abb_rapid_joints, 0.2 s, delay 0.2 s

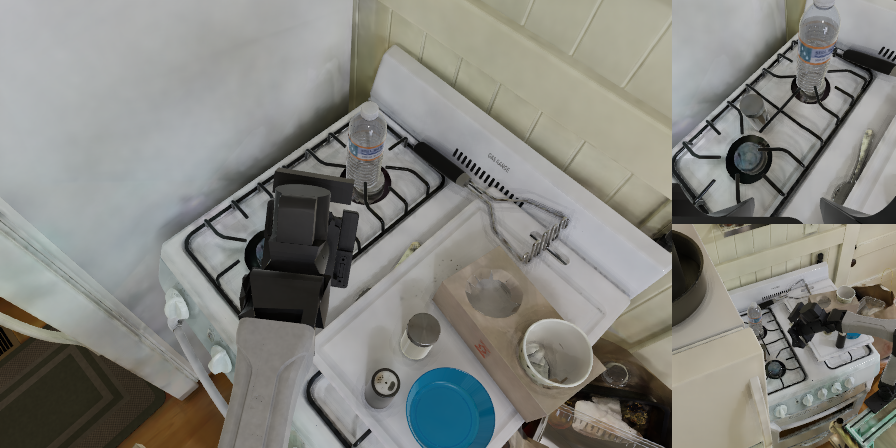R joints 29 92 78 -32 0 3, 366 204 164, 61 34 -72, 45 -89 -5, 64. Camera 148 9 815, 38 27 -88, 58 -82 1
MoveAbsJ [28.6,91.6,78.5,-32.4,-0.5,3.3], vmax, fine, tool0;
g_MoveTo 64.2;

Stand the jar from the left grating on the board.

MoveAbsJ [34.1,101.5,85.1,-27.4,3.4,4.9], vmax, fine, tool0;
g_MoveTo 64.0;
